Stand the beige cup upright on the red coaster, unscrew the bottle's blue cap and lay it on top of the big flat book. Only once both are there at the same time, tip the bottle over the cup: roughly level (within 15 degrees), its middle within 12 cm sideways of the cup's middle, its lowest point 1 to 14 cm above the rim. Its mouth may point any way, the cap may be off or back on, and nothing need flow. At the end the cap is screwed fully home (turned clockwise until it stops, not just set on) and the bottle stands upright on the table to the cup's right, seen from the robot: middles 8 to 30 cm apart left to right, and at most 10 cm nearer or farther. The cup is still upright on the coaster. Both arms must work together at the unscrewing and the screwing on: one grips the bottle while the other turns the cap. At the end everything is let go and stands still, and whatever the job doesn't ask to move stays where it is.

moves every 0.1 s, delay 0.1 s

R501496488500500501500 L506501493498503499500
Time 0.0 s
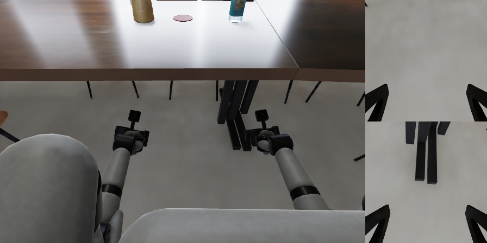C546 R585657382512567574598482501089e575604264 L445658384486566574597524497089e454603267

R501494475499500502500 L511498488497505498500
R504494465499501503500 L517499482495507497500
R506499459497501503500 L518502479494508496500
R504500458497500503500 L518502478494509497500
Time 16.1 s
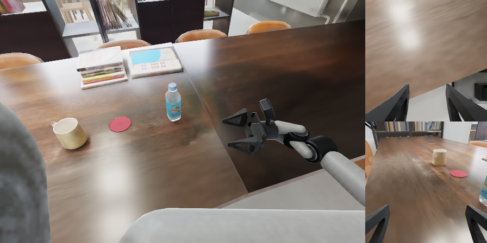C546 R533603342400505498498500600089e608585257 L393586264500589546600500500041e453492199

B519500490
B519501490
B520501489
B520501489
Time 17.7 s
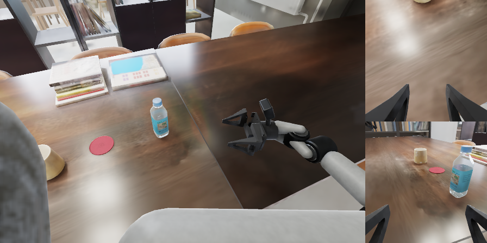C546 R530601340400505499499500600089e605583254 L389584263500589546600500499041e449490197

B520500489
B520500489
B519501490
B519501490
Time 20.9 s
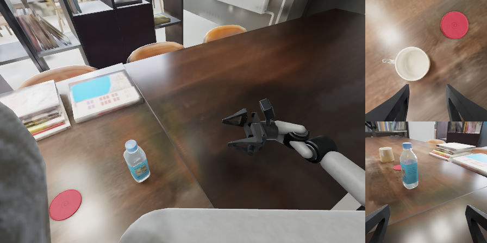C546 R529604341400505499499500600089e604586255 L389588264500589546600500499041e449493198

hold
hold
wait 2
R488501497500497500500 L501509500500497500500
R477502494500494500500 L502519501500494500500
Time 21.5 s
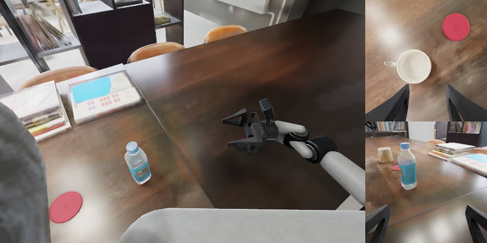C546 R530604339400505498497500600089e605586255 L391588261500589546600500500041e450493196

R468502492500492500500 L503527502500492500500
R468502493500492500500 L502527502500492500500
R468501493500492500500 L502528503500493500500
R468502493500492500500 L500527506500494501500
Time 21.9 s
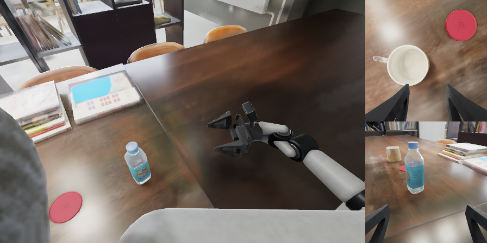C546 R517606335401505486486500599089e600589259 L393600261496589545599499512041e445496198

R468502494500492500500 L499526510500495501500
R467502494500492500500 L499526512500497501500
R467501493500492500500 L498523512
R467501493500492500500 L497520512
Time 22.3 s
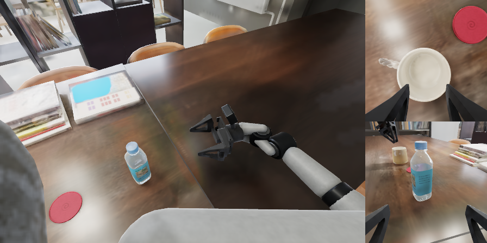C546 R504608333403505475475500597089e593593264 L393611264493589545599499517041e437499202

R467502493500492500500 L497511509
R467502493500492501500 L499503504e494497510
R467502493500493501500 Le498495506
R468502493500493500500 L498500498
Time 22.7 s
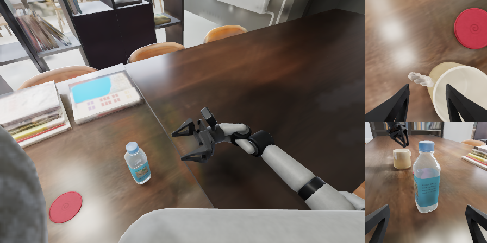C546 R489611329407505464464500593089e585595270 L393614266493589545599499516041e433501206

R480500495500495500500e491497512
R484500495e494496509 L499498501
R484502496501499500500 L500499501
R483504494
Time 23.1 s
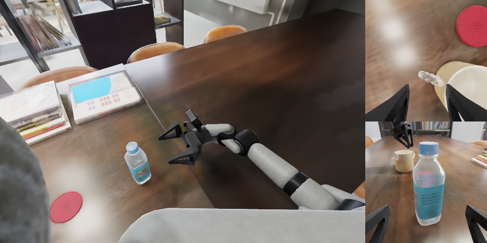C546 R482612326409505460460500592089e581595273 L393614266492589545599500516041e433500207

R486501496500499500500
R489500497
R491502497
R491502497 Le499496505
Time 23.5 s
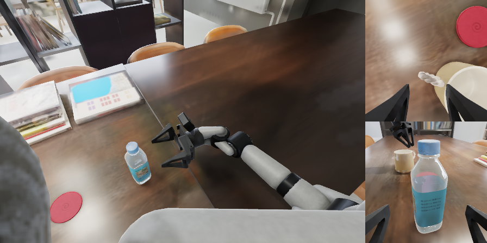C546 R478612325409505459459500591089e578596274 L392613266492589545599500517041e433500207

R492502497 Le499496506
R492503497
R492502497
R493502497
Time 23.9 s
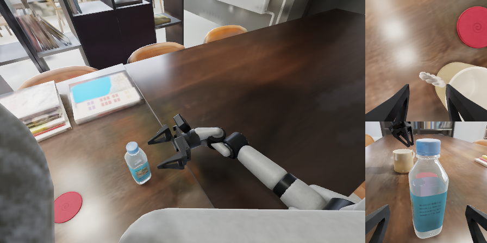C546 R476613325409505459459499591089e577596274 L392613266492589545599500517041e432499208

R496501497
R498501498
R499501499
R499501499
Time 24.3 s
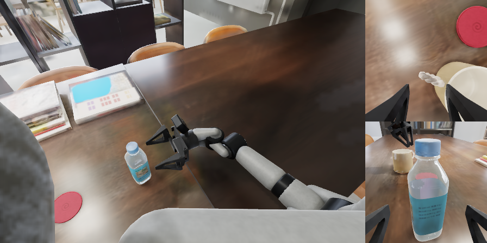C546 R475613324409505459459499591089e577596274 L392614266492589545599500517041e432499208

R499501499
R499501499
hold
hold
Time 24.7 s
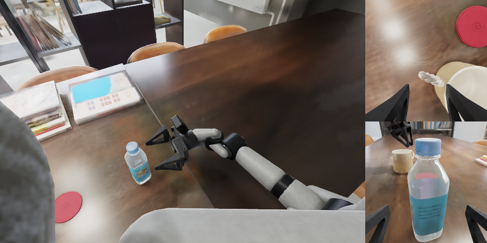C546 R475613324409505459459500591089e576597274 L392614266492589545599500517041e433499208

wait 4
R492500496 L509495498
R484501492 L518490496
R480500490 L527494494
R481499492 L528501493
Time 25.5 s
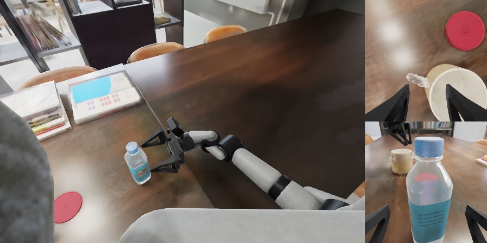C546 R469614321409505459459499591089e574598273 L400611267492588547599500517041e436498205

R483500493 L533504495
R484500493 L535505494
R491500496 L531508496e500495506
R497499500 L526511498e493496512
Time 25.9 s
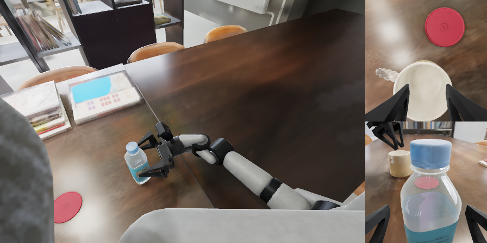C546 R464614319409505459459499591089e572598273 L412612267491588547598500518041e438497204

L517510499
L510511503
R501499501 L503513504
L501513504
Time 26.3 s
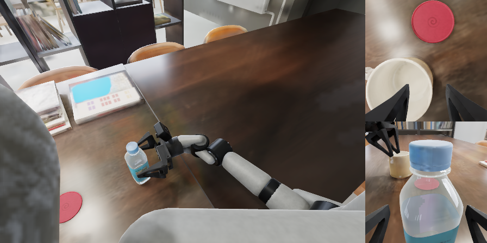C546 R464614319409505459459500591089e571598273 L416617268492589546599500517041e435497208

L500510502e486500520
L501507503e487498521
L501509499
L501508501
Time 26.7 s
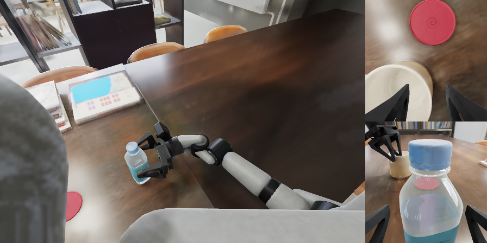C546 R464614319409505459459500591089e571598273 L417620270492588546599500516041e430498215

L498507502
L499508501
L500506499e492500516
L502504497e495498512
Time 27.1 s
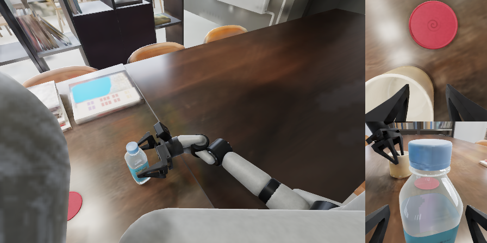C546 R464614319409505459459500591089e571598273 L415622271492588546599501516041e427500218

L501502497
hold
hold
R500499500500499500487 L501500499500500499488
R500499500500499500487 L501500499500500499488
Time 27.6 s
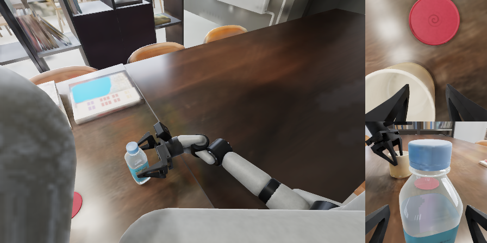C546 R464614319409505459459500591083e571598273 L415623270492589545599501516036e426499221

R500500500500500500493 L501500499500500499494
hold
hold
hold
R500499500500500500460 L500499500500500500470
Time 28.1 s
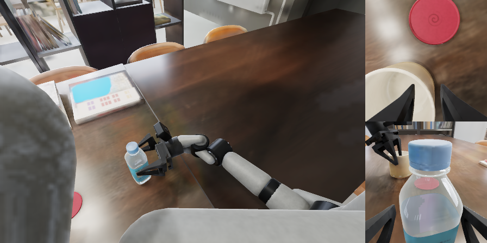C546 R464614319409505459459500591068e571598273 L415623270492589545599500517022e426499221

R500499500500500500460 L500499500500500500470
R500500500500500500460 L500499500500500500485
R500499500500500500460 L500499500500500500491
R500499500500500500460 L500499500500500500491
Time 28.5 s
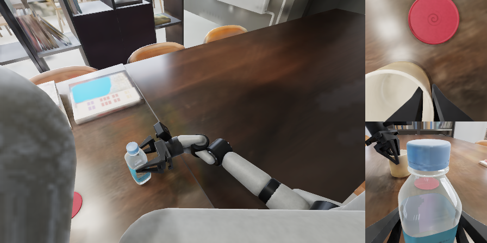C546 R464614319409505459459500591056e571599273 L416623270492589545599500517010e426499220

R500499500500500500460 L500499500500500500491
R497496497500503500490 L499487500
R494493494500506500490 L500476501
R495493493500504501490 L497478503
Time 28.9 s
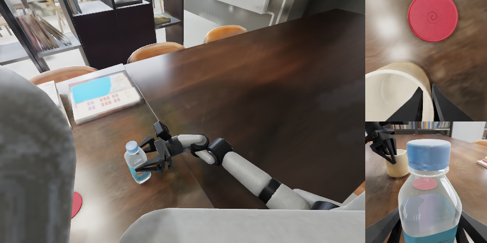C546 R462612318407505463463499593056e572599272 L417619269493589544598499518010e429497217

R496503492499503500490 L496483504501508502491
R497508495500504500490 L499486504501515501491
R497506494 L498489506501518501491
R498501495 L498495505500518501491
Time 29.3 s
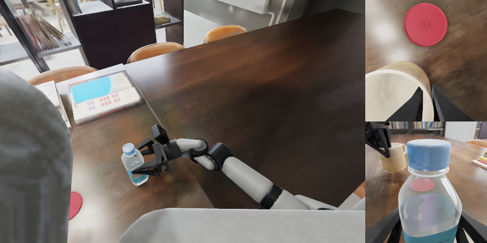C546 R461614317406505467467500594056e572600270 L417614271503589546600498498010e433494214

R499499498 L498498505500519501491
R499499498 L497500504500519502491
R499499498 L500499507501519501491
R500499498 L501499508501520500491
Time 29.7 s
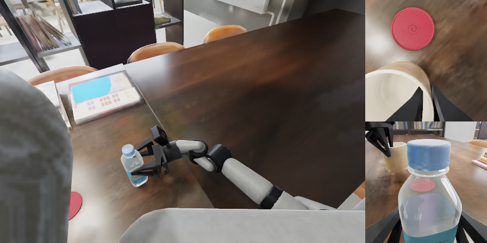C546 R461614317406505467467500594056e572600270 L417615272512589544597499476010e433494214

L499499506501520501491
L499499506501519501491
L500499506500519500491
L500499507500520500491e491501513
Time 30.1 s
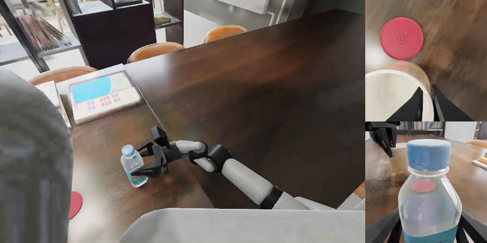C546 R461614317406505467467499594056e572600269 L417615274524589540587499451010e430495217

L500499506501520501491
L501501504500520501491
L501501503499519500491
L499499506500519500491
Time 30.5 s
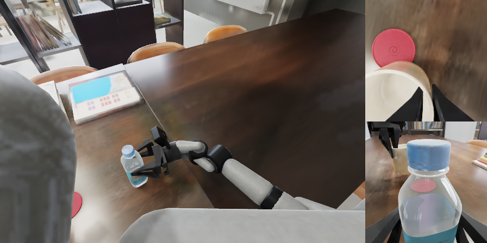C546 R461614317406505467467499594056e572600269 L417615276533589533571499430010e427497221

L501500505501520500491
L500500505501519501491
L500500505500516501491
L500499505500512500491
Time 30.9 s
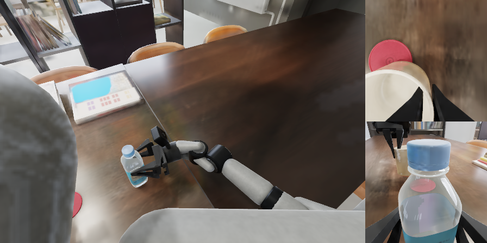C546 R461614317406505467467499594056e572600269 L418615277540588524552500415010e424499224

L500499503500507500491
L499499502500503501491
hold
L499499501
